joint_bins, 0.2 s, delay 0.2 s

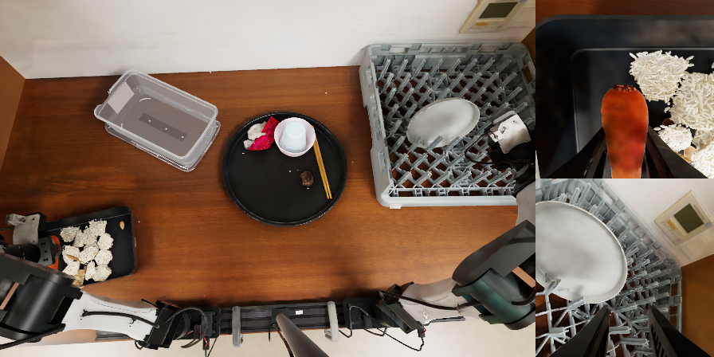R joints -48 97 67 -6 -40 -69, 386 -523 224, 89 -4 -45, 28 -73 63, 32. L joints 67 114 73 -41 12 55, 188 584 36, 25 2 -97, 17 -98 2, 29. Camera 26 34 897, 36 -2 -93, -5 -100 0

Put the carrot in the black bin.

128 128 128 128 128 128 86 128 127 127 128 128 129 0
